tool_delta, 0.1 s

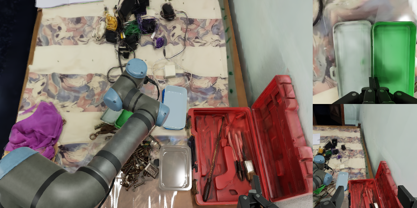R 200 427 63, 17 56 81, 99 -11 -13, 88. L -136 1095 497, -21 98 -2, 88 18 -45, 2. Camera 1153, 0 91 42, 100 0 0

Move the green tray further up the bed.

L498499492500500500498
